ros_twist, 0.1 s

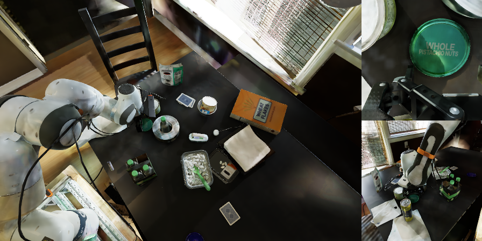R 528 192 28, -2 -1 -100, -66 -76 2, 88. Camera 311 -319 1065, 33 30 -89, 65 -76 -1

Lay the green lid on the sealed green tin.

twist: {linear: {x: 0.000, y: -0.002, z: -0.022}, angular: {x: 0.00, y: 0.00, z: 0.00}}
gripper: {position: 0.088}
